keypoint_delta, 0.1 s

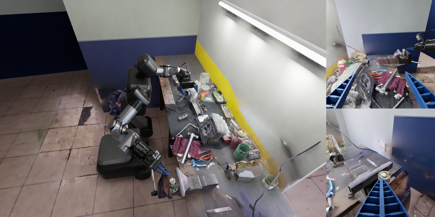R 21 868 383, 79 30 -53, -55 -2 -83, 0. L 202 748 942, 17 0 -99, -99 1 -17, 100. Camera 1060, 0 70 72, 100 0 0

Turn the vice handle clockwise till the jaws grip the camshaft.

R493496501500498498500498498 L500500500496500499504500501
